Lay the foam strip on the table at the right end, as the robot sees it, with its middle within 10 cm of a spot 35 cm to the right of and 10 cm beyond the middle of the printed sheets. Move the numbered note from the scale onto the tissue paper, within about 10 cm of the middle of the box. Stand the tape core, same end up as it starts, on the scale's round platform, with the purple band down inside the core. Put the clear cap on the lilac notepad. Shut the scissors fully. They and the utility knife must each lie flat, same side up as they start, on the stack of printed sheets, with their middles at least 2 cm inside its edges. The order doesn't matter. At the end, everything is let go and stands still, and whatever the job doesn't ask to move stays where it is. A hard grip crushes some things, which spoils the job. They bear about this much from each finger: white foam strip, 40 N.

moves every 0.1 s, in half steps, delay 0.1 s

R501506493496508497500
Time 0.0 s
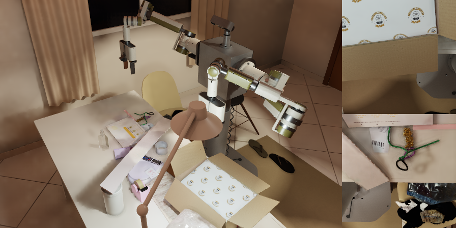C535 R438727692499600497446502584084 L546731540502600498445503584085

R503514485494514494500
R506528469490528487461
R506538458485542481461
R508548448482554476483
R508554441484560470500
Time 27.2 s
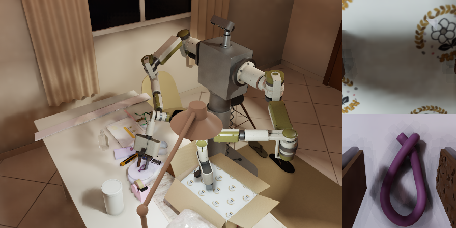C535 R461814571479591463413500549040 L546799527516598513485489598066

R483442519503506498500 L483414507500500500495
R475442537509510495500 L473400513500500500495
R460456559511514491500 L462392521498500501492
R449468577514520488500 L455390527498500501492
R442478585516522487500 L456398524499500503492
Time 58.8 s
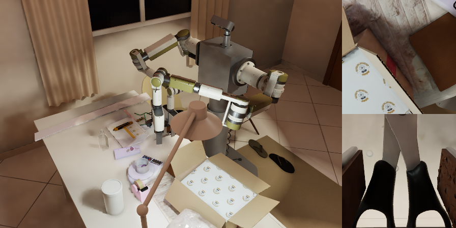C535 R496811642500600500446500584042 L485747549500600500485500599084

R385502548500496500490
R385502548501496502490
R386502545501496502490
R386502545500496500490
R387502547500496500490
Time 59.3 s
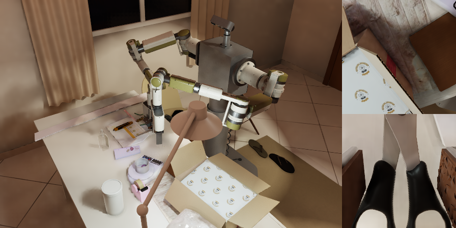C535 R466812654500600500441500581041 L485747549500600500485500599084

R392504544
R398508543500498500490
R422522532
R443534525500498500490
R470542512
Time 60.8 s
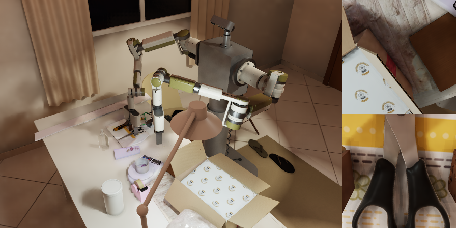C535 R440827664500600499439500579062 L485747549500600500485500599084

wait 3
R500494500
R500486500
R500470500
R500458500
R496440497
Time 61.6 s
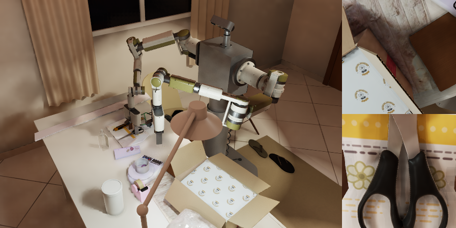C535 R441822664500600500438500579062 L485747549500600500485500599084

R493424495
R488410491499500503521
R484400488499500503521
R481392486500500500505
R479388482
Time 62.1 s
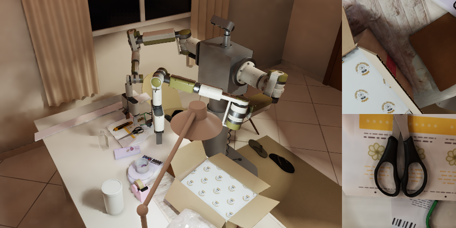C535 R438798663501600501438500579084 L485747549500600500485500599084

R481400483
R485414485
R490440490
R492460493
R496482497
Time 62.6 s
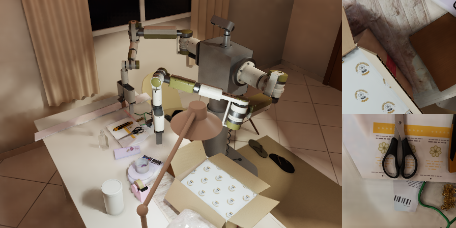C535 R435778660500600500439500579084 L485747549500600500485500599084

R499496498
hold
hold
hold
hold
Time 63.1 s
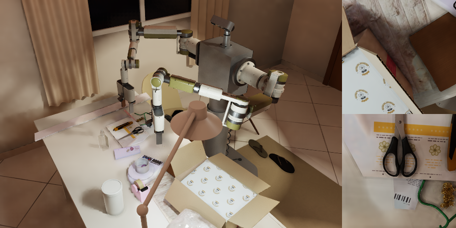C535 R435778660500600500439500579084 L485747549500600500485500599084

hold
hold
hold
hold
hold
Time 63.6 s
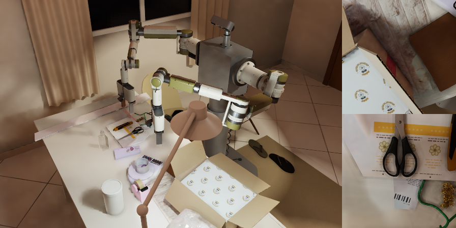C535 R435778660500600500439500579084 L485747549500600500485500599084

hold
hold
hold
hold
hold
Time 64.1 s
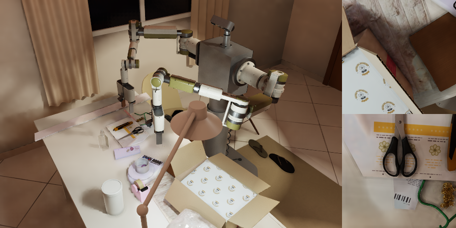C535 R435778660500600500439500579084 L485747549500600500485500599084

done
